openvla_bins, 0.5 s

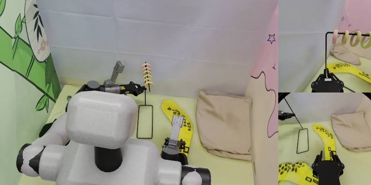R 164 211 1332, 22 -11 97, 96 22 -19, 36. L 26 -22 1492, 91 -6 42, 37 59 -71, 4. Camera 1241, 0 -65 -76

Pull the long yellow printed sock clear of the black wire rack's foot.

128 124 124 128 128 128 132 128 128 128 128 128 128 0
